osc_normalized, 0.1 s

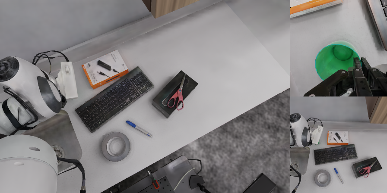R 674 61 76, 13 -4 -99, -96 25 -14, 4. Camera 302 -132 776, 28 -15 -95, -48 -88 0

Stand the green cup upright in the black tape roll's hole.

[0.000, 0.000, 0.000, 0.000, 0.000, 0.000, 1.00]
